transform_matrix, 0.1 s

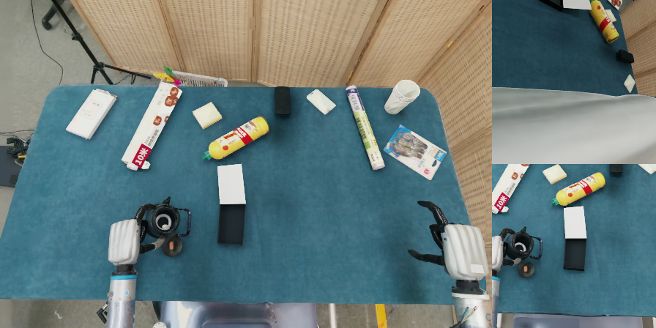R 351 -411 205, 44 62 -65, 85 -4 53, 104, tips -30 70 130, -37 163 128, -35 80 77, -48 80 63, -63 76 56. L 357 221 93, 49 -67 -56, 86 24 46, 78, tips 17 83 123, 32 150 133, 34 76 83, 44 79 65, 61 78 58. Camera 230 -26 861, 37 2 -93, 4 -100 0
right matrix: -0.303 0.845 0.440 0.351 0.781 -0.044 0.623 -0.411 0.546 0.533 -0.647 0.205; gripper: 0.104; thumb: -0.030 0.070 0.130; index: -0.037 0.163 0.128; middle: -0.035 0.080 0.077; ring: -0.048 0.080 0.063; little: -0.063 0.076 0.056
left matrix: 0.171 0.856 0.488 0.357 0.702 0.242 -0.670 0.221 -0.692 0.457 -0.559 0.093; gripper: 0.078; thumb: 0.017 0.083 0.123; index: 0.032 0.150 0.133; middle: 0.034 0.076 0.083; ring: 0.044 0.079 0.065; little: 0.061 0.078 0.058

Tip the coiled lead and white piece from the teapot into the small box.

left matrix: 0.292 0.849 0.441 0.361 0.793 0.043 -0.608 0.175 -0.535 0.527 -0.660 0.103; gripper: 0.033
